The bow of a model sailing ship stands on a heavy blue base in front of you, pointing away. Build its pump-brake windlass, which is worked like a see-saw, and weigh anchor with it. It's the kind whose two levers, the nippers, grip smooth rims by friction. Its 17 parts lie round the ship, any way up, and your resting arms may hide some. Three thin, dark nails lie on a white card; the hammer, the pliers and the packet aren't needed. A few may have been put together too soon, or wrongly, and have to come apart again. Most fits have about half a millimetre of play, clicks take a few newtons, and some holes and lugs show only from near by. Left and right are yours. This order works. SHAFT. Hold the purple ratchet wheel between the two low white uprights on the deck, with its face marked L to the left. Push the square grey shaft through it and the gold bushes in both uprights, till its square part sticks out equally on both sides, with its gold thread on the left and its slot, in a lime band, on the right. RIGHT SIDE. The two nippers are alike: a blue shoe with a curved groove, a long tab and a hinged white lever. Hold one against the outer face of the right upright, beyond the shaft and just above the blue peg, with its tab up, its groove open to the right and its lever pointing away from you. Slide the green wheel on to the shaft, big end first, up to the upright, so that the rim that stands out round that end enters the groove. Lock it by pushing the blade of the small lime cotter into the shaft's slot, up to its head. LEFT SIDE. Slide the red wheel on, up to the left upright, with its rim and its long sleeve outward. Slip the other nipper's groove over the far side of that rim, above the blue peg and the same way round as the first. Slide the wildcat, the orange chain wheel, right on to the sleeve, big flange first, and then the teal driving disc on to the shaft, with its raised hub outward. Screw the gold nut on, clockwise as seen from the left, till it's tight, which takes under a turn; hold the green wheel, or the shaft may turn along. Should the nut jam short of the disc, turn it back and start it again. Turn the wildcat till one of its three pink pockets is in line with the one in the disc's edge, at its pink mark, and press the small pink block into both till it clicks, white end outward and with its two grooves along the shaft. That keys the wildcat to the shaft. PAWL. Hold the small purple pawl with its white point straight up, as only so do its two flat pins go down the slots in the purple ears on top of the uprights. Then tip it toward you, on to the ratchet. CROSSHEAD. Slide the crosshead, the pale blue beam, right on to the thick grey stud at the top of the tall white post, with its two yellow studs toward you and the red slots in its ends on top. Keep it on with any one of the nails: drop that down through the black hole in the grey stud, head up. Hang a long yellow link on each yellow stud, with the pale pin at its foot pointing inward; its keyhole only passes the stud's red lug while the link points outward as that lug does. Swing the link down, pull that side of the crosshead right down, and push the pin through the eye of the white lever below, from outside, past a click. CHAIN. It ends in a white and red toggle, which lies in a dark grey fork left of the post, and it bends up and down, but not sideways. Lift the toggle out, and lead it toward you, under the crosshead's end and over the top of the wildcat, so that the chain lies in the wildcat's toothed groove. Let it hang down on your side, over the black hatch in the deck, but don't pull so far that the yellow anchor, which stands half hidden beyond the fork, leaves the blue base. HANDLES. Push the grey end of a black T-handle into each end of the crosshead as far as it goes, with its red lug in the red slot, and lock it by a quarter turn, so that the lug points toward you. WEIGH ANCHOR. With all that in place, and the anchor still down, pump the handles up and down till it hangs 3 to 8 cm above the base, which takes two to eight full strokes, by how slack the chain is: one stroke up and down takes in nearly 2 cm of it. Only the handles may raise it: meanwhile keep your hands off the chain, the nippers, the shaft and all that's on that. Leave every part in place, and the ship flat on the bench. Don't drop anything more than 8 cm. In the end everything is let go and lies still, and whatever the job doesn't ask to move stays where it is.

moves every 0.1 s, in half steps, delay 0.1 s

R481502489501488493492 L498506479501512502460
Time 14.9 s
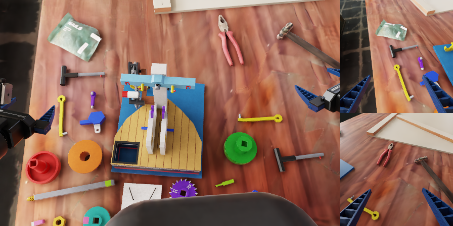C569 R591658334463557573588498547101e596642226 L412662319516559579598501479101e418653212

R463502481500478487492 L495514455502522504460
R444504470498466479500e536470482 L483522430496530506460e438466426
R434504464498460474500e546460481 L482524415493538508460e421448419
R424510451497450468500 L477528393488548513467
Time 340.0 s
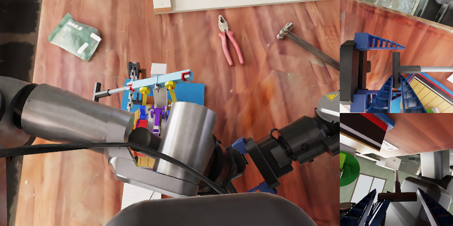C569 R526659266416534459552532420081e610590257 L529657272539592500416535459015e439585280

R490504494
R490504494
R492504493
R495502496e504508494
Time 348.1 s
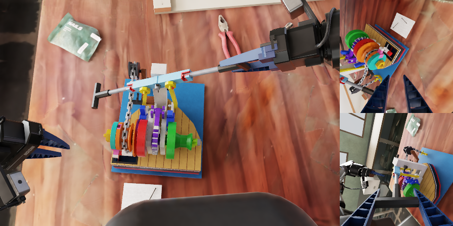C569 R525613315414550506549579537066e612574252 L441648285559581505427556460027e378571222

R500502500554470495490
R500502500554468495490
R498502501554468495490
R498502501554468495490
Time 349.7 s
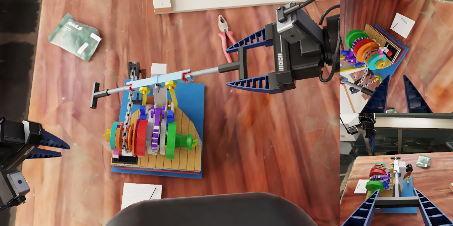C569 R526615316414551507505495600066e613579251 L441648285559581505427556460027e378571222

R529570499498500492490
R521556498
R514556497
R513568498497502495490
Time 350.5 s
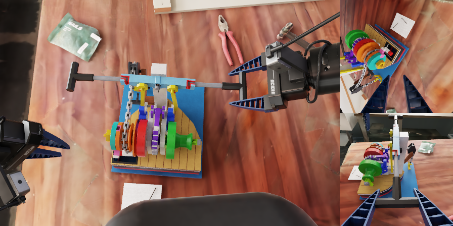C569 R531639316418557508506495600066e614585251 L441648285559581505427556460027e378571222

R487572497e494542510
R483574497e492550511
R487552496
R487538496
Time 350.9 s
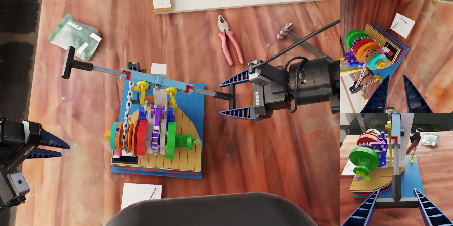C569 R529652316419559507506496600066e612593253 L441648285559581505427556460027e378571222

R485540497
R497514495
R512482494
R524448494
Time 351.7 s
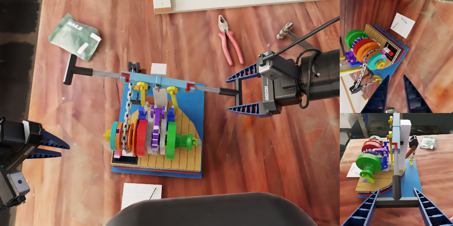C569 R531642315418558507506497600066e614588251 L441648285559581505427556460027e378571222

R491394500502500508490
R480404501504498507490e499488498
R477414503504498507490e496494506
R474434502503500505490
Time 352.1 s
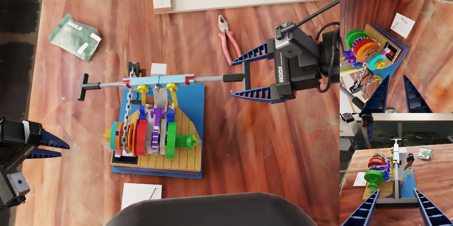C569 R530623315416554507506497600066e614583250 L441648285559581505427556460027e378571222

R477448503502500504490
R494486501
R509520500
R520550499498500496490
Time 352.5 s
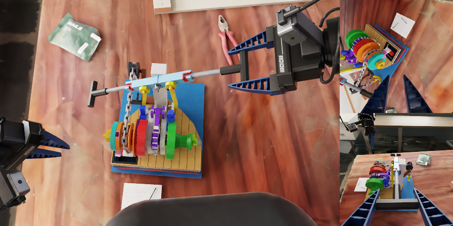C569 R527616316415552507505495600066e614582251 L441648285559581505427556460027e378571222

R524568499496502493490
R517552498
R512554496498500496490
R510568497500500496490
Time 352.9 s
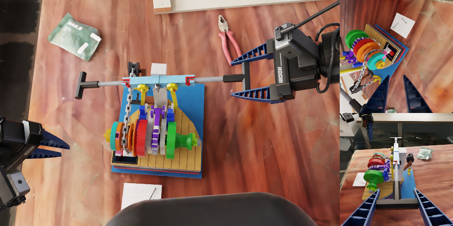C569 R530626316416554507506496600066e614584250 L441648285559581505427556460027e378571222

R512574496497500495490
R503572496497500495490
R496576497498500492490
R495572496499500494490e496540505
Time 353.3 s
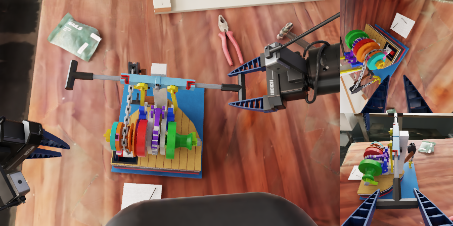C569 R531640316418557507506495600066e614589251 L441648285559581505427556460027e378571222

R489568496e494546505
R483572497
R488552495
R490540494
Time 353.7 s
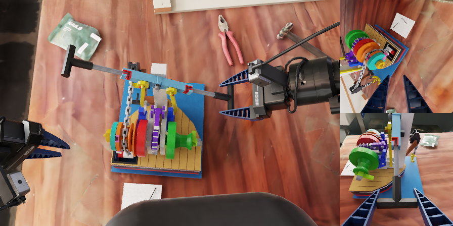C569 R528652316419558508506495600066e612597252 L441648285559581505427556460027e378571222

R487540497
R500514496
R515482495
R526452494
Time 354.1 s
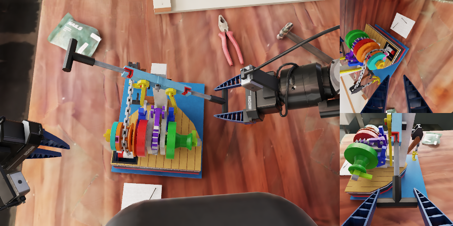C569 R527656316419558507506496600066e612599253 L441648285559581505427556460027e378571222

R528434497
R521414498500500500490
R515404499500500504490
R503396501502498508490e504476491
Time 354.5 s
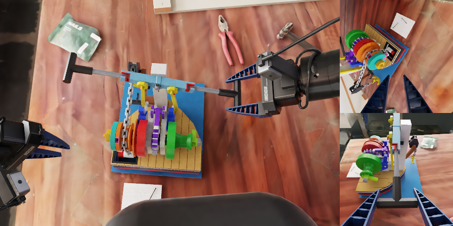C569 R531642315419558507506497600066e614592251 L441648285559581505427556460027e378571222

R492396502504498507490e501482497
R481406503504500507490
R475414499502500508490
R474432502503498505490
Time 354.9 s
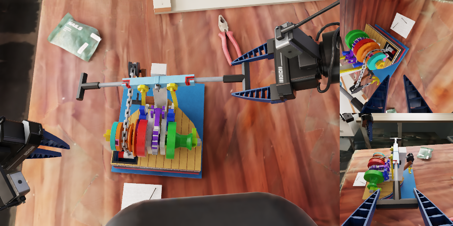C569 R530623315416554507506497600066e614587250 L441648285559581505427556460027e378571222

R477446503503498505490
R494486501501500502490
R509520500
R519552497500500496490
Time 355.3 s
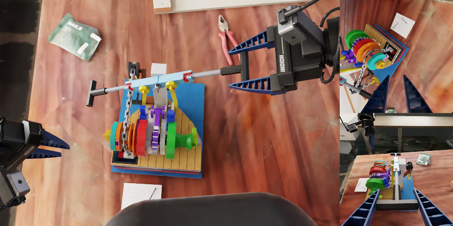C569 R527616316415552507506496600066e614586251 L441648285559581505427556460027e378571222

R523568497499500494490
R517552498
R512554496497502495490
R510568497499500494490
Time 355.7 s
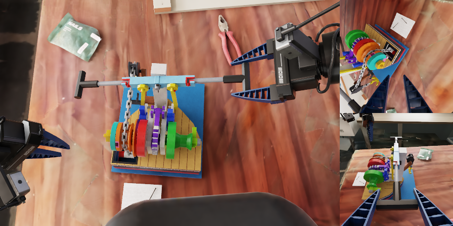C569 R530626316416554507506495600066e614588250 L441648285559581505427556460027e378571222

R510572497e499536498
R503572496497500495490e496542502
R498574496497500495490
R494568496497500495490
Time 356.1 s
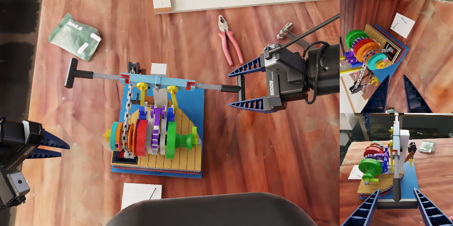C569 R531640316418557507505495600066e614595250 L441648285559581505427556460027e378571222

R489570496
R483572497
R489552496
R489540496
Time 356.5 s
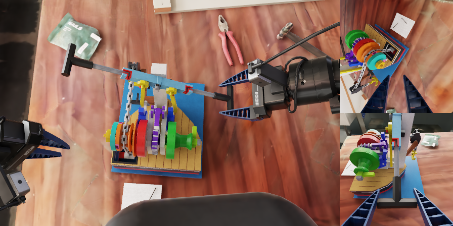C569 R528652316419558507505496600066e612601252 L441648285559581505427556460027e378571222

R487542497
R500516496
R517482494
R527450495
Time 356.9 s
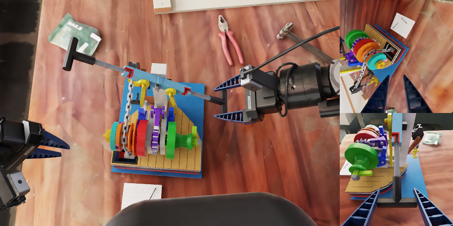C569 R527656316419558507505496600066e611603252 L441648285559581505427556460027e378571222

R529434496
R524416499501500502490
R516406501503500505490e510472488
R503400501503500505490e504478495
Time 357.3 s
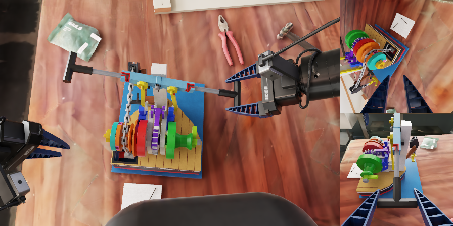C569 R531641315418557507506497600066e614596250 L441648285559581505427556460027e378571222

R491398500502500508490
R480404501504498507490
R474412502504498507490
R474430502503498505490
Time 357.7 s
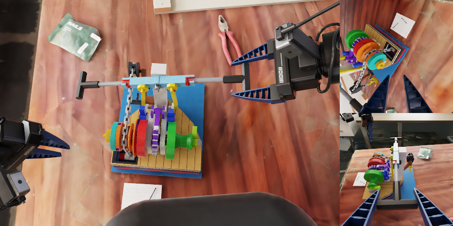C569 R530623316416554507506497600066e614591250 L441648285559581505427556460027e378571222

R476446501503500505490
R485472501
R491488500
R496496500
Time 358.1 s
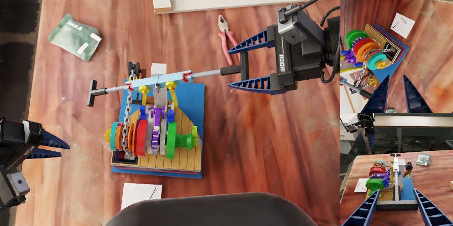C569 R527615316415552507506496600066e613589252 L441648285559581505427556460027e378571222

R496496500
R496496500
R496498502
R496498502
R496498500
R504514500500500500490
R513528498
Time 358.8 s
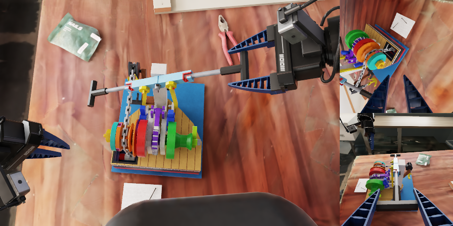C569 R527615316415552508506495600066e613590252 L441648285559581505427556460027e378571222

R520552499498500496490
R523570497496500493490
R516554496
R510554497498500496490
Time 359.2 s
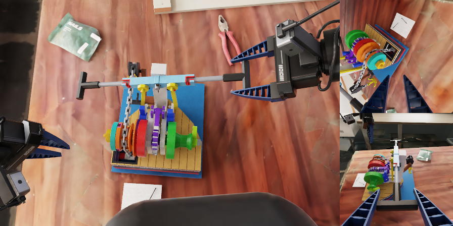C569 R530624316416554507506495600066e614592250 L441648285559581505427556460027e378571222

R511566499500500496490
R510572497497500495490
R503572496497500495490
R498576496499500494490
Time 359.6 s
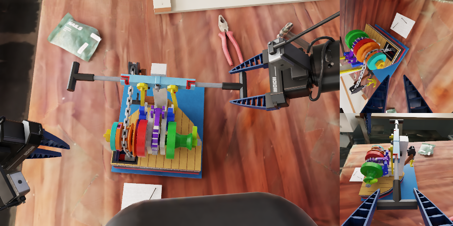C569 R531637316418556507505495600066e614597250 L441648285559581505427556460027e378571222

R495572496497500495490
R492560497e490536503
R492550497e490534503
R492540497499500498490
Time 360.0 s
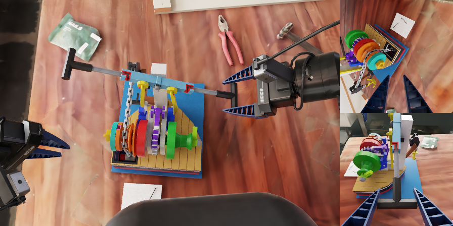C569 R529648316419558507505495600066e612602251 L441648285559581505427556460027e378571222

R495534498
R496528497
R498524496
R498522496
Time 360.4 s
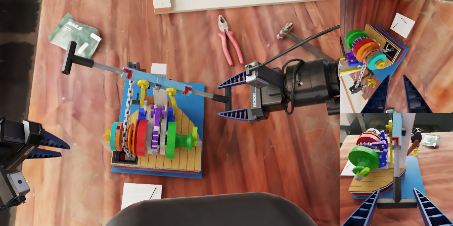C569 R528653316419558507505495600066e611605251 L441648285559581505427556460027e378571222

R499520498
R499518498
R499518498
R499518498
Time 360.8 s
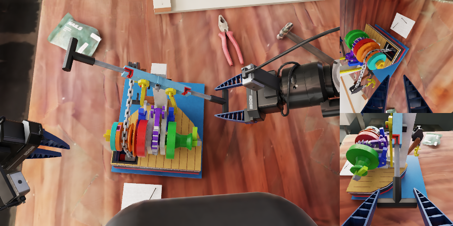C569 R526656316419558507505495600066e610607251 L441648285559581505427556460027e378571222

R500516500
R502512499
R504510498
R505508497
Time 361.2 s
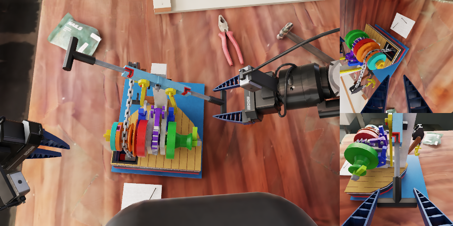C569 R526657316419558507505496600066e610608252 L441648285559581505427556460027e378571222

R505508497
R505508497
R505508497
R505508497
R505508497
R505508497498500496514
R505508497498500496513
R504504498499500498509
hold
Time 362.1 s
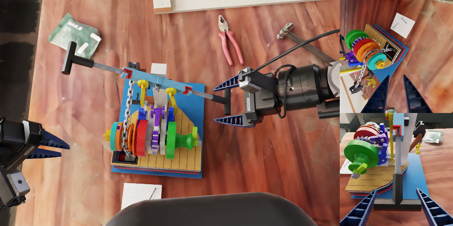C569 R526658315420559506505496600077e610608252 L441648285559581505427556460027e378571222

hold
hold
R520484499
R539470498
R555460499
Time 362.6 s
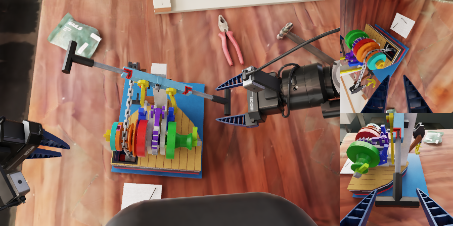C569 R529656315419559506505496600077e611606251 L441648285559581505427556460027e378571222

R559452497
R539472498
R520494499
R505504497
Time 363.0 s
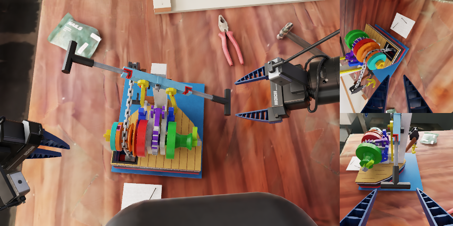C569 R538649315420559507505496600077e614601248 L441648285559581505427556460027e378571222

hold
hold
hold
hold
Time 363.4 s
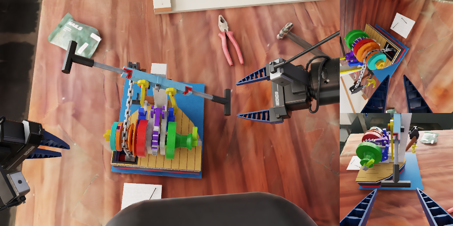C569 R538649315420559507505496600077e614601248 L441648285559581505427556460027e378571222

hold
hold
hold
hold
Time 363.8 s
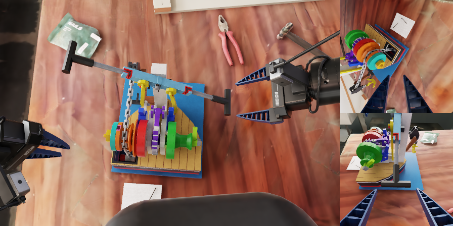C569 R538649315420559507505496600077e614601248 L441648285559581505427556460027e378571222

hold
hold
hold
hold
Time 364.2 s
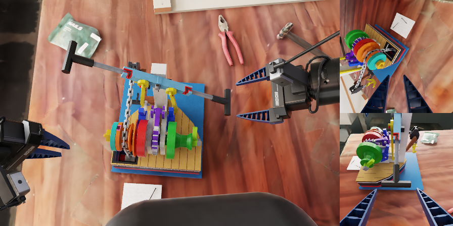C569 R538649315420559506505496600077e614601248 L441648285559581505427556460027e378571222

hold
hold
hold
hold
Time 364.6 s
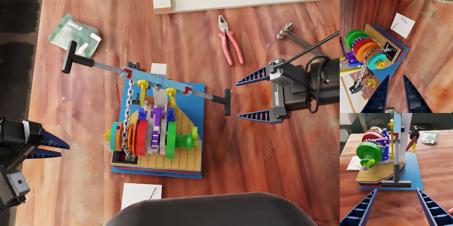C569 R538649315420559506505496600077e614601248 L441648285559581505427556460027e378571222

done
